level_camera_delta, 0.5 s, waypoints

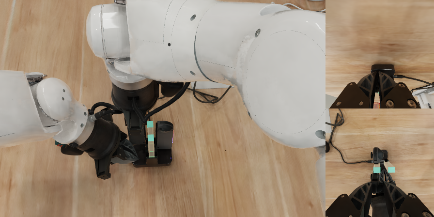R -54 668 393, 0 100 0, 4 0 -100, 21. L -58 777 368, 57 82 3, -4 0 100, 0. Camera 801, 0 85 53, 100 0 0

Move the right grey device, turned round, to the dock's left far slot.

R501515498500500500479 L499502499499500500500
